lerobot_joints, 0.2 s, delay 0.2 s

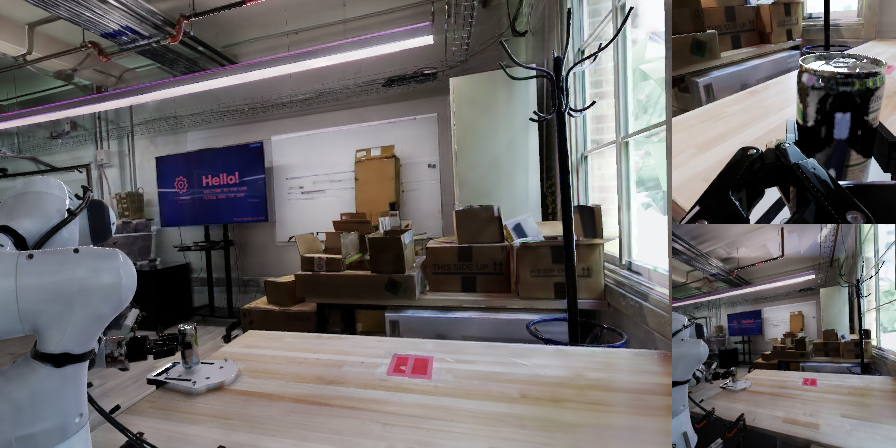R joints 51 60 -2 -92 -78 89 -27, 567 250 114, 62 -79 -5, -79 -61 -5, 53. Camera -313 -539 501, 95 31 -5, 30 -95 -7
{"j1.pos": 50.9, "j2.pos": 59.8, "j3.pos": -2.3, "j4.pos": -92.0, "j5.pos": -77.7, "j6.pos": 88.9, "j7.pos": -27.4, "grip.pos": 61}

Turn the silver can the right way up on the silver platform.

{"j1.pos": 49.7, "j2.pos": 58.5, "j3.pos": -2.1, "j4.pos": -94.3, "j5.pos": -78.4, "j6.pos": 90.6, "j7.pos": -29.7, "grip.pos": 15}
